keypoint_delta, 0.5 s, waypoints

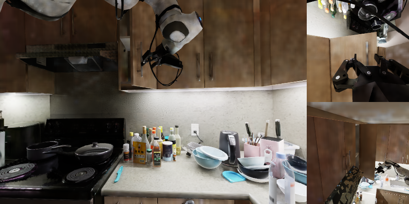R -33 -212 761, -65 34 68, -73 -1 -68, 70. Camera 484, 0 0 100, 100 1 0

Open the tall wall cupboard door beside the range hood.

R528491457510499512485499487
